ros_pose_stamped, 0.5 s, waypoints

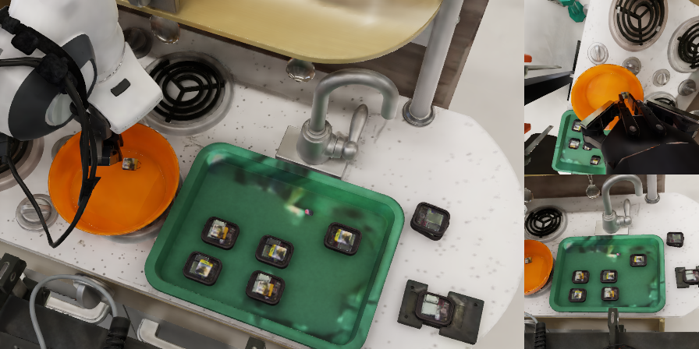R 565 158 65, 2 2 -100, 92 38 3, 17. Camera 153 -209 954, 44 18 -88, 38 -93 0
pose: {position: {x: 0.5646, y: 0.1575, z: 0.0652}, orientation: {x: 0.556, y: 0.831, z: 0.013, w: 0.004}}
gripper: {position: 0.0172}

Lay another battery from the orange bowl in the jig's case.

pose: {position: {x: 0.5492, y: -0.0216, z: 0.0956}, orientation: {x: 0.302, y: 0.953, z: 0.000, w: -0.001}}
gripper: {position: 0.0083}
